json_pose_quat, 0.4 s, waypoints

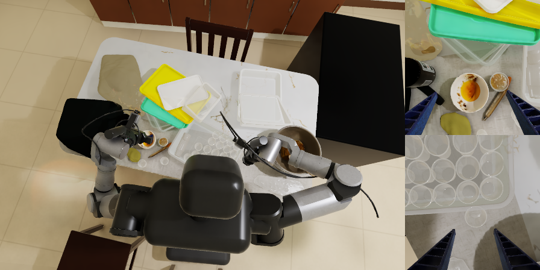R 278 -220 101, 12 22 -97, 88 -48 0, 58. L 341 313 171, 53 -15 -84, -28 -96 0, 103. Camera 28 -2 1201, 30 1 -95, 8 -100 1
{"right": {"position": [0.278, -0.220, 0.101], "rotation": [0.064, -0.854, -0.505, -0.109], "gripper": 0.058}, "left": {"position": [0.341, 0.313, 0.171], "rotation": [0.041, 0.949, -0.134, 0.283], "gripper": 0.103}}

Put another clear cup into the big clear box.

{"right": {"position": [0.278, -0.225, 0.085], "rotation": [0.067, -0.849, -0.512, -0.114]}}
